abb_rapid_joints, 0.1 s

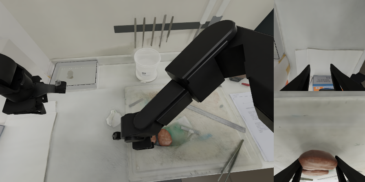R joints -69 -1 131 -109 -70 -30 80, 310 -25 26, 2 -38 -92, 100 5 0, 57. L joints 48 -74 -65 120 67 -33 -84, 380 322 179, -1 7 -100, -98 -20 -1, 39. Torso joints 45. Base. Camera 219 27 543, 51 -2 -86, -2 -100 1
T_ROB_R: MoveAbsJ [-68.6,-1.3,131.2,-108.8,-70.1,-30.3,80.4], vmax, fine, tool0;
T_ROB_R: g_MoveTo 57.5;
T_ROB_L: MoveAbsJ [47.6,-73.6,-64.9,120.0,66.6,-32.6,-84.1], vmax, fine, tool0;
T_ROB_L: g_MoveTo 38.5;
Set_torso [44.7];
Set_base [0.0,0.0,0.0];

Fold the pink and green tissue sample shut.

T_ROB_R: MoveAbsJ [-68.8,0.5,130.7,-110.8,-68.4,-30.4,78.2], vmax, fine, tool0;
T_ROB_R: g_MoveTo 51.5;
T_ROB_L: MoveAbsJ [47.5,-73.6,-64.9,121.0,65.6,-31.8,-79.2], vmax, fine, tool0;
T_ROB_L: g_MoveTo 28.8;
Set_base [-0.3,0.0,0.0];
